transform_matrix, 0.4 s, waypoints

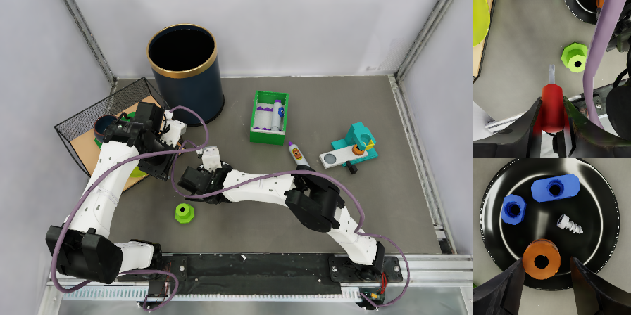R 250 134 28, 63 9 -77, 17 -98 2, 52. L 222 265 188, 25 -10 -96, -41 -91 -1, 22. Camera -157 31 965, 48 3 -87, 1 -100 -3
right matrix: 0.757 0.173 0.630 0.250 0.146 -0.985 0.094 0.134 0.636 0.021 -0.771 0.028; gripper: 0.052
left matrix: 0.876 -0.415 0.246 0.222 -0.401 -0.910 -0.105 0.265 0.267 -0.007 -0.964 0.188; gripper: 0.022

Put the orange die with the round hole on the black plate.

right matrix: 0.755 0.176 0.631 0.253 0.129 -0.984 0.120 0.141 0.642 -0.009 -0.766 0.033
left matrix: 0.877 -0.415 0.241 0.223 -0.402 -0.910 -0.102 0.264 0.261 -0.007 -0.965 0.188; gripper: 0.000
